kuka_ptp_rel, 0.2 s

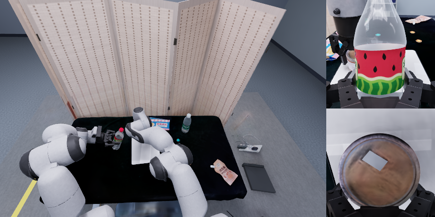R joints 28 61 3 -62 -3 123 77, 671 130 37, 0 0 -100, -100 2 0, 76. L joints 31 33 -6 -113 -65 101 100, 561 279 145, 18 -92 -34, -98 -20 0, 57. Camera -60 -49 1156, 69 1 -72, 5 -100 4

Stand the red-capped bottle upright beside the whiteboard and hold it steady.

R: PTP_REL {A1 0.11, A2 0.29, A3 -0.10, A4 0.49, A5 -0.17, A6 -0.22, A7 0.09}
R: GRIP(64.6)
L: PTP_REL {A1 0.05, A2 -0.04, A3 -0.04, A4 0.01, A5 0.05, A6 0.01, A7 -0.02}
L: GRIP(39.6)
